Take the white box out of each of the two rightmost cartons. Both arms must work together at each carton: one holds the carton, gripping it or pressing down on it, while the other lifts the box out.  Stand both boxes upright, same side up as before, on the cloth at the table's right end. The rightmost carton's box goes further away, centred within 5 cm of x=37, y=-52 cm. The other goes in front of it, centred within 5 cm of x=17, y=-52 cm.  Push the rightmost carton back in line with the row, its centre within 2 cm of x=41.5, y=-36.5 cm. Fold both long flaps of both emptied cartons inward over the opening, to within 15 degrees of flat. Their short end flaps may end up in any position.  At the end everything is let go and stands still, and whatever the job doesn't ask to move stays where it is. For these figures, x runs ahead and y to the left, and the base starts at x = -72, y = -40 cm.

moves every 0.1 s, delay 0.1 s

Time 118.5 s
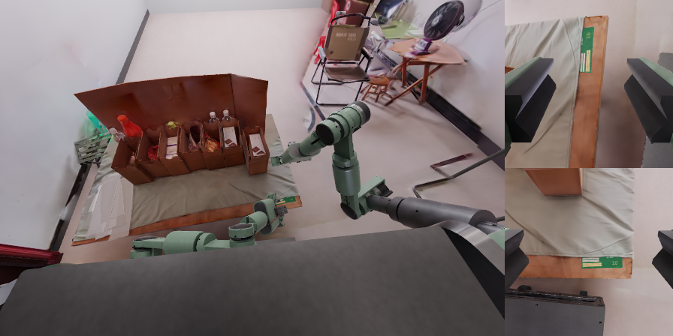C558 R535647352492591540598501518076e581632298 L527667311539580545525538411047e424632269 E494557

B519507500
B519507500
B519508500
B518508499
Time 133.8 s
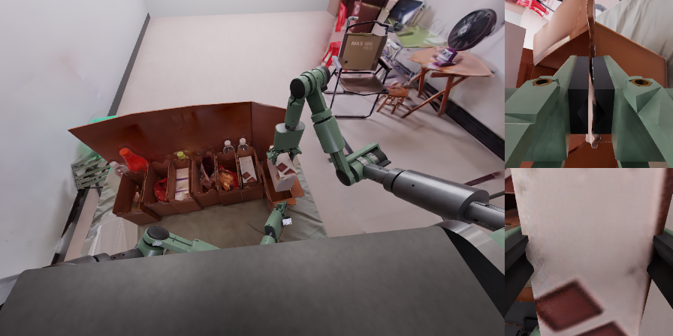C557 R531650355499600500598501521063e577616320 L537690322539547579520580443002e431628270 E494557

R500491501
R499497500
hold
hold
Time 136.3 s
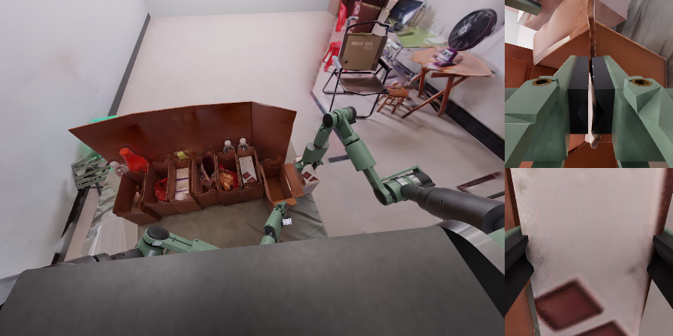C557 R569695369500600499598501521063e610629307 L537690322539547579520580443002e431628270 E494557

R500514499
R500511499
R500510500
R500505500
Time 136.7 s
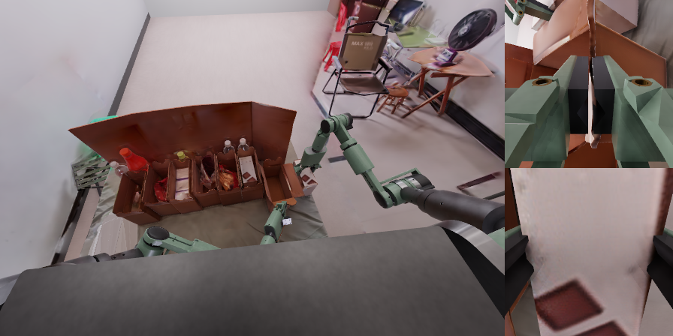C557 R569700369500600499598501521063e610629305 L537690322539547579520580443002e431628270 E494557

hold
R500499500500501500514
R500499500500501500513
R499499500500500500510
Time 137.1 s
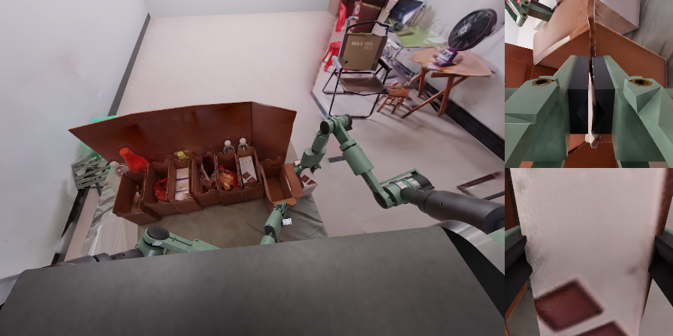C557 R569701369500600499598501521071e610630305 L537690322539547579520580443002e431628270 E494557

hold
hold
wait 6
R500494500
R501488500
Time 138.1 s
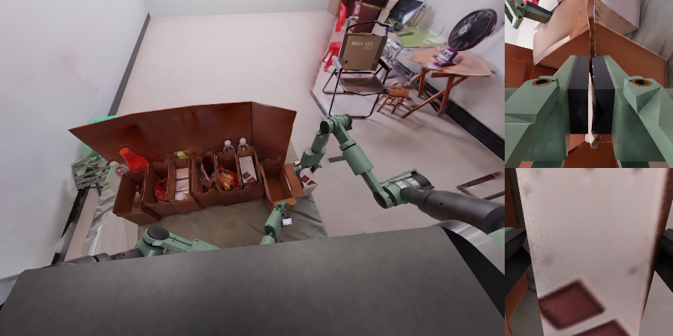C557 R569700369500600499598501521073e610629305 L537690322539547579520580443002e431628270 E494557

R499484498
R498482495500500502500
R494487485499500506500
R490493476498500509500
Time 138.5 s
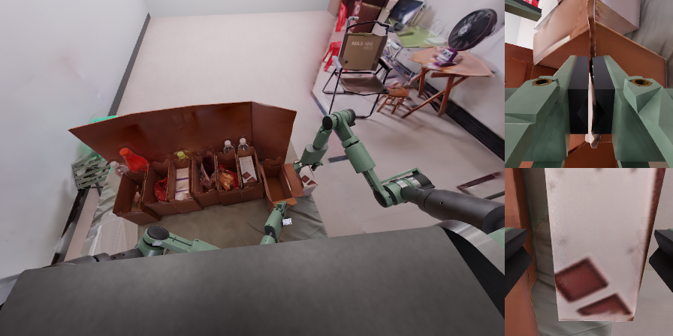C557 R567693367497600500598503521073e610630304 L537690322539547579520580443002e431628270 E494557

R485495464497500514500
R482494454496500518500
R483494452496500517500
R483494455496500516500
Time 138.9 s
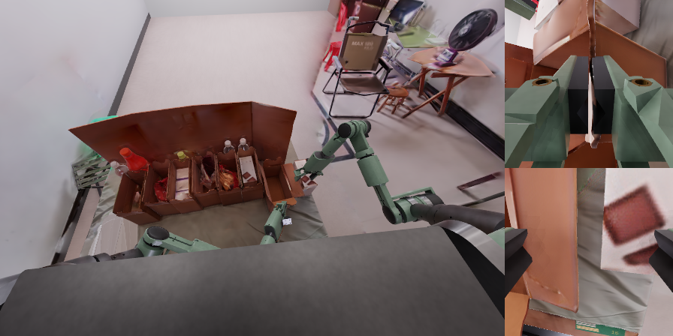C557 R561690349472596494594528519073e616635290 L537690322539547579520580443002e431628270 E494557

R487497466497500513500
R491500476498500510500
R495509487499500505500
R498518493
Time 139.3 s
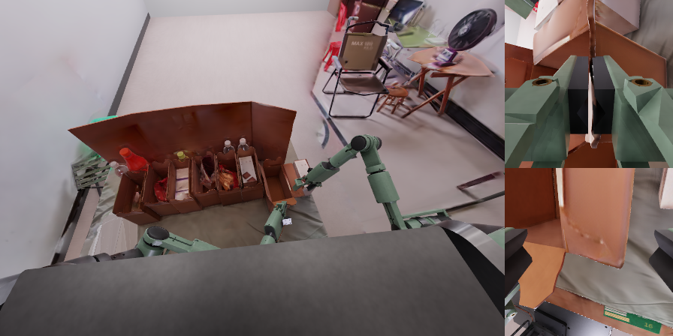C557 R556691338458590491589543518073e619638278 L537690322539547579520580443002e431628270 E494557

R498521497
R498523498
R493514498
R488505497
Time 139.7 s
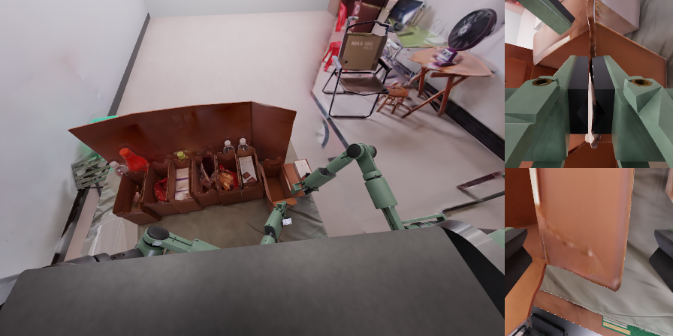C557 R555699337459591491589542518073e618638275 L537690322539547579520580443002e431628270 E494557

R489499497
R491495498
R494488499
R497483500
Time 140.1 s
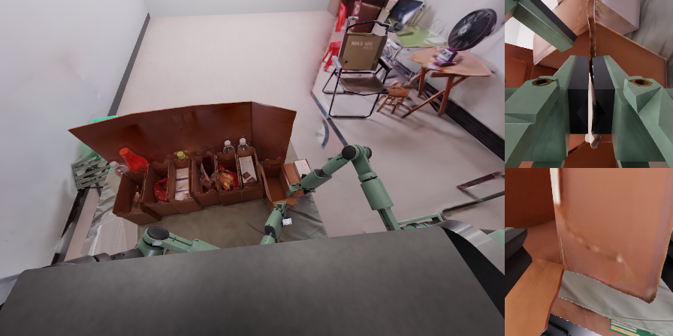C557 R551698336458590491589543518073e616639275 L537690322539547579520580443002e431628270 E494557

R497483500
R496483499
R492480498
R489478498
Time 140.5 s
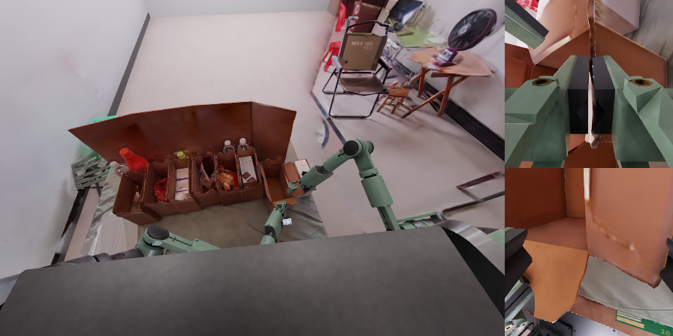C557 R549689336459591491589542518073e614639277 L537690322539547579520580443002e431628270 E494557

R486482497500499500493
R484485497500499500493
R486489497500500500487
R487493498500500499487
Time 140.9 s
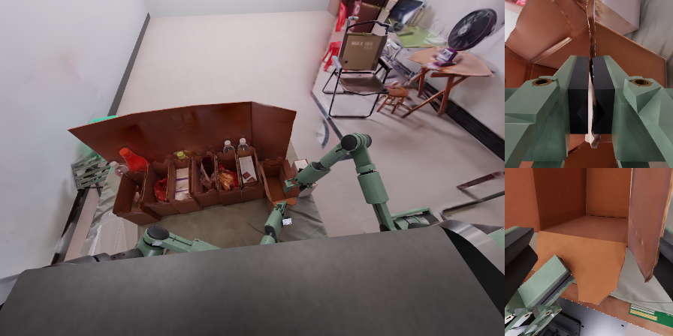C557 R543683335458590491589543518064e609638280 L537690322539547579520580443002e431628270 E494557

R492499499501500495487
R496503499502500492487
R494505499503500490487
R491507498503499488487
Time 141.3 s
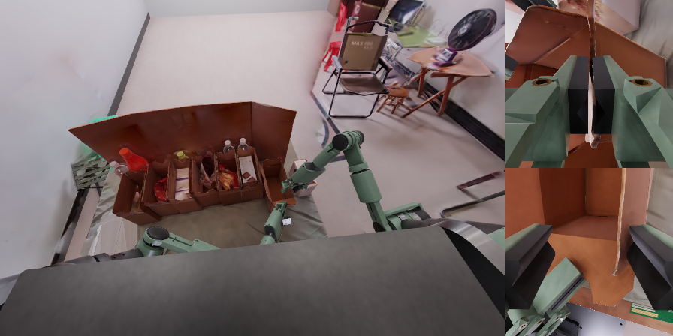C557 R540684334467594493592534519045e605638282 L537690322539547579520580443002e431628270 E494557

R488510498503499487492
R486512498503500487500
R489514498503500487500
R492516498503499487500
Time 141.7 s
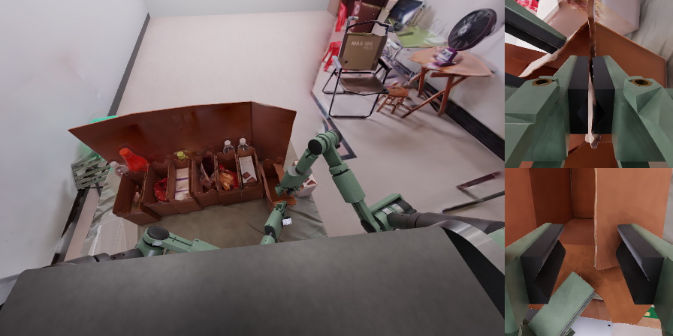C557 R535690333488599498597512520035e595637286 L537690322539547579520580443002e431628270 E494557

R495513499502499490500
R497509500502500493500
R498504500501500496500
hold
